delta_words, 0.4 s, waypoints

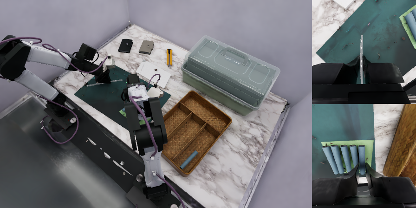R -65 800 425, 23 95 23, 73 -2 -68, 17. L -263 795 642, 69 70 17, 23 1 -97, 6. Camera 831, 0 85 52, 100 0 0

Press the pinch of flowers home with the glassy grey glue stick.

R right 1 down 2 near 1 tipaway 0 close 8 L left 4 down 9 near 6 tipnear 1 tipleft 1 close 6
